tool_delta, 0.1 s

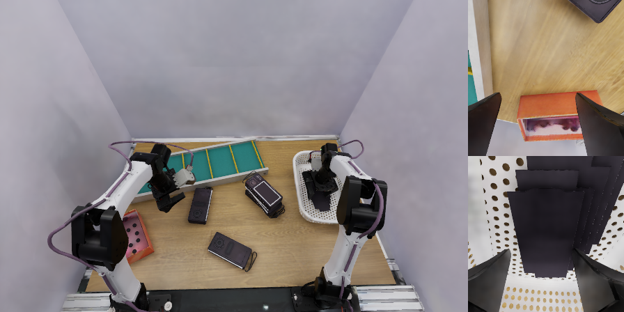R 361 854 461, -3 99 13, 99 1 15, 72. L -274 772 395, 15 99 6, 45 -2 -89, 86. Camera 887, 0 78 62, 100 1 0

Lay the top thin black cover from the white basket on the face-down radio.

R503503505500502501499 L500500500500500500500
